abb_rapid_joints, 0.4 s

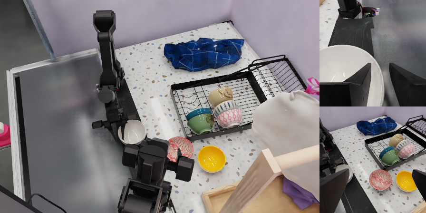R joints -8 25 84 -89 0 0, 35 -253 357, 50 70 -51, 82 -57 1, 83. L joints -58 79 14 33 -12 -4, -69 -18 64, -6 -85 -52, -99 10 -4, 23. Camera -89 -564 1065, 19 53 -83, 94 -34 0
T_ROB_R: MoveAbsJ [-7.9,24.9,83.6,-89.2,-0.1,-0.3], vmax, fine, tool0;
T_ROB_R: g_MoveTo 83.1;
T_ROB_L: MoveAbsJ [-58.1,79.0,14.4,32.5,-11.7,-4.3], vmax, fine, tool0;
T_ROB_L: g_MoveTo 23.3;

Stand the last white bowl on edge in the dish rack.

T_ROB_R: g_MoveTo 83.2;
T_ROB_L: MoveAbsJ [-58.0,79.5,14.1,33.8,-11.8,-4.3], vmax, fine, tool0;
T_ROB_L: g_MoveTo 0.0;
